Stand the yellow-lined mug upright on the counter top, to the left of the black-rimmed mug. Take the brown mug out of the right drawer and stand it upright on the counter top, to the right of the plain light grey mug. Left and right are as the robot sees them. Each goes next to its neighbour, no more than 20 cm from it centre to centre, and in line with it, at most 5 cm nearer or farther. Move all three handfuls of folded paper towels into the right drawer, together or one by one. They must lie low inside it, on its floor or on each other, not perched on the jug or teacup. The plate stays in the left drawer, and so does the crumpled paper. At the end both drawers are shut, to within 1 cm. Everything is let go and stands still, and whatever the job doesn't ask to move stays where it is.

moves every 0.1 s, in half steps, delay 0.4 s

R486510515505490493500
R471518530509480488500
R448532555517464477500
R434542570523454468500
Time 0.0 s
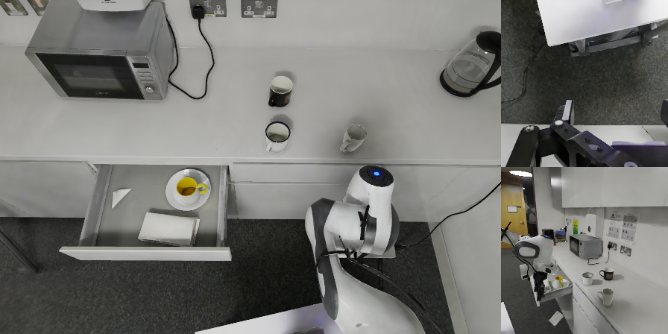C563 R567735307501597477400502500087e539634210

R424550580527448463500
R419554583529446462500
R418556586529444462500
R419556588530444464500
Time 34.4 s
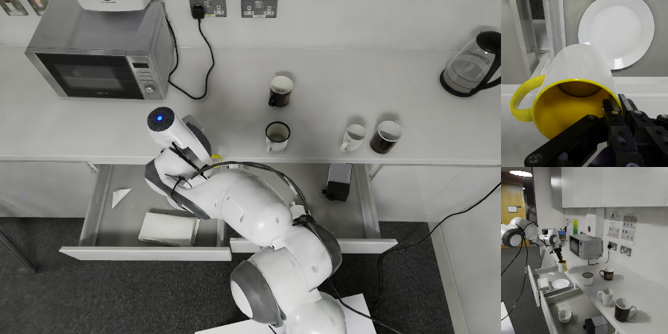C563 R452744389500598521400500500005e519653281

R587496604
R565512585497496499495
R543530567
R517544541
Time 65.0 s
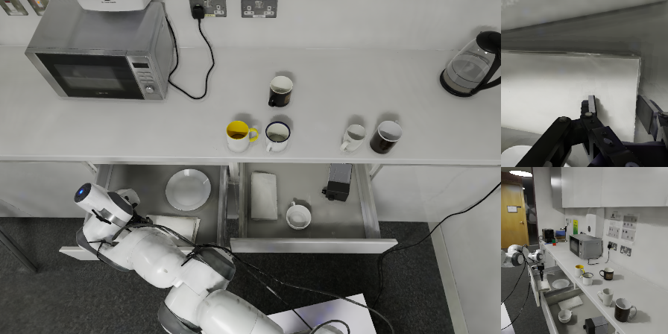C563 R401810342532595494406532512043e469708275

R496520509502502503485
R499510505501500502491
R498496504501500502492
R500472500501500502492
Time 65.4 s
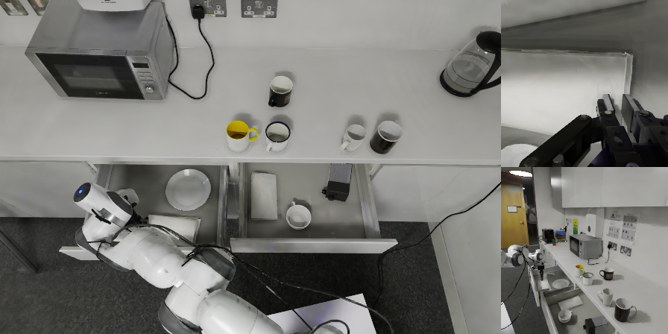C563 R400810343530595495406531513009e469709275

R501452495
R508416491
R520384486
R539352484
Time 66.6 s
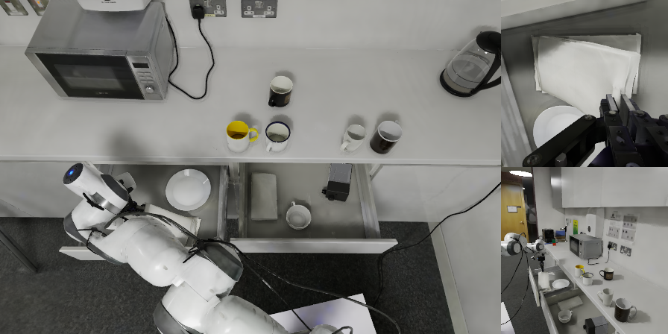C563 R407776347527596497405527512009e476680272

R612410494500462500491
R577442486502472499491
R549468481502480499491
R528486481502486499491
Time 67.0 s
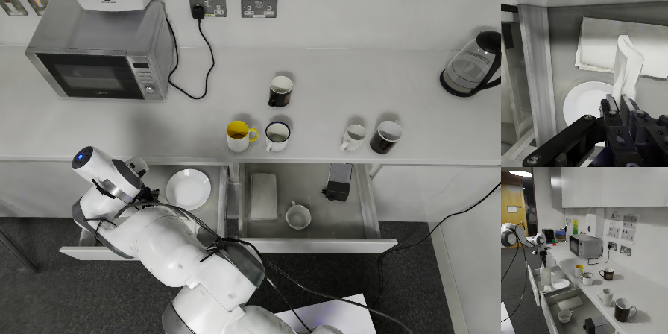C563 R425757351528596500404528496009e486662268

R517494486502488499491
R515494489503488498491
R511490491503490498491
R510488490502492499491
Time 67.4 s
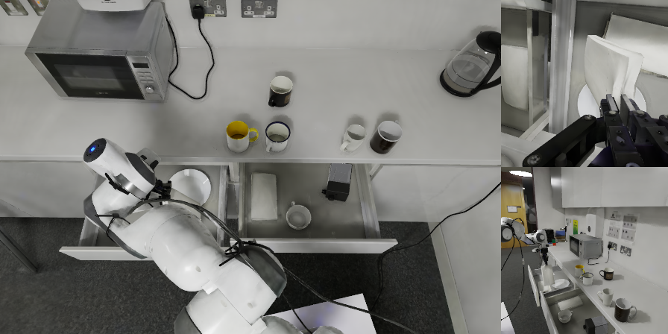C563 R432751351528596501405528488009e493654265

R507490489
R505494493
R503498498
hold
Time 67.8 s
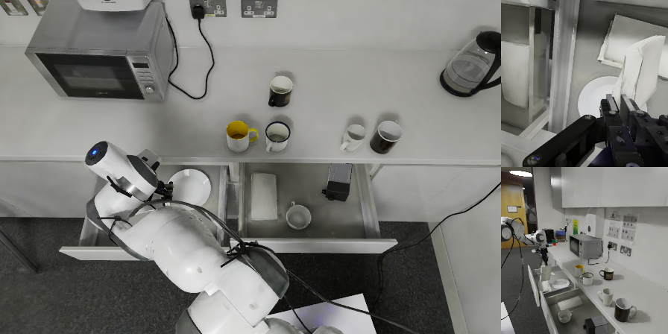C563 R434751350528596503405528485009e494653264

R498504504
R498504504
R498504504
R498502504
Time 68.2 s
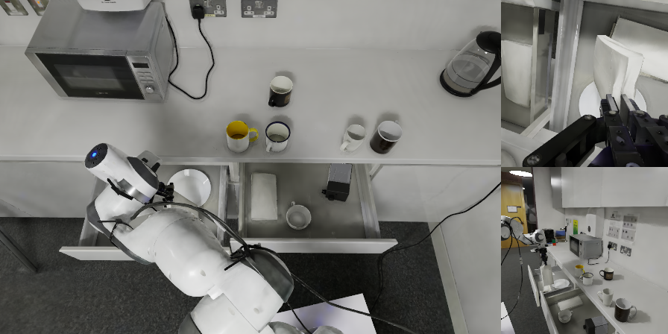C563 R435749349528596504406528483009e496651263

R498502504
R498502504
R498502504
R498502504
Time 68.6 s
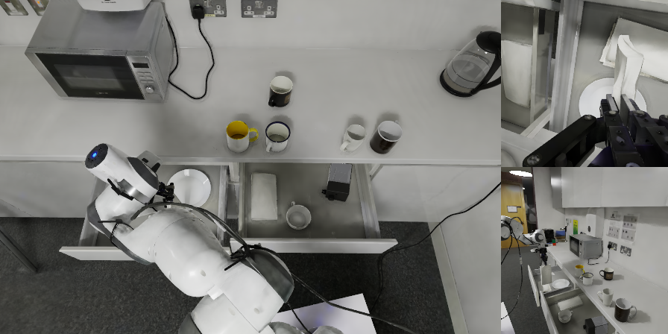C563 R435749349528596504406528483009e496651263

R498502504
R498502504
R496500505
R496500505
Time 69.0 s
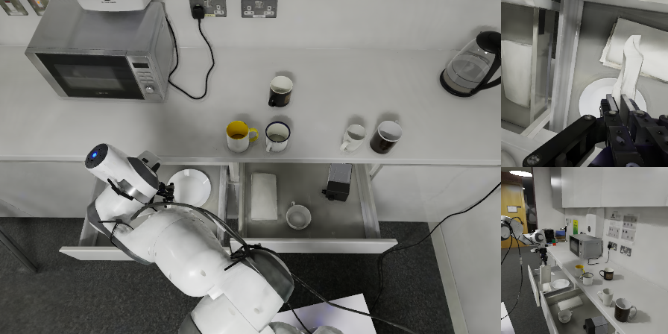C563 R435750349528596504406528483009e496651263

R498498504
hold
hold
hold
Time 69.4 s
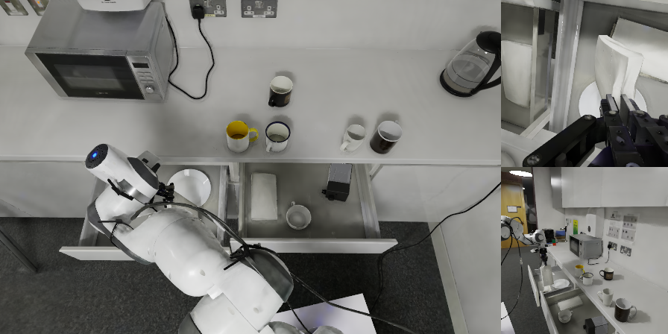C563 R434750349528596504406528483009e495651263

hold
hold
hold
hold
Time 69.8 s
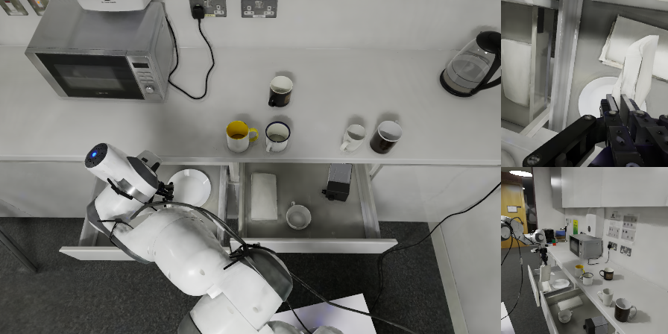C563 R434750350528596504405528484009e495652263

hold
hold
R522496506499488498491
R543492515500476500491
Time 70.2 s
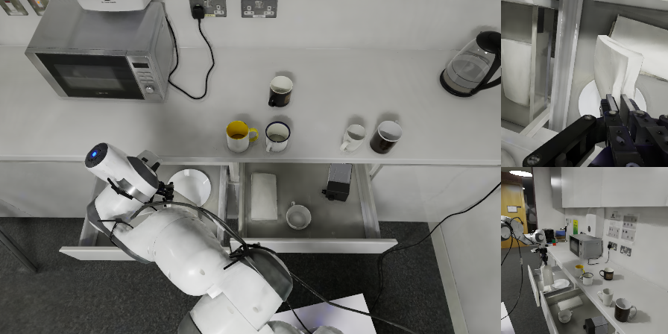C563 R434750350528596504405528484009e495652263

R577486530500458500491
R605480539499444503491
R627472540499434503491
R636468535500430504491
